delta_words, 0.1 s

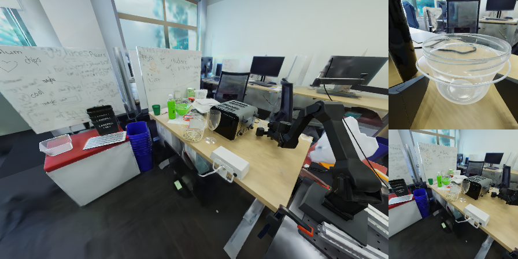R 542 447 748, 0 20 98, 100 0 0, 85. Camera 476, 1 53 85, 100 -2 0

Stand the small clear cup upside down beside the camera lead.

R down 3 away 12 tipaway 0 open 1
